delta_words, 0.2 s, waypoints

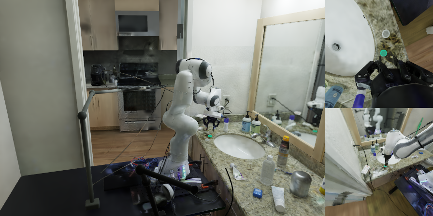R 386 683 1603, -6 100 4, -92 -7 39, 46. Camera 744, 0 30 95, 100 0 0

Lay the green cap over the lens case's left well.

R left 2 down 13 away 2 tipnear 3 cw 5 tipright 3
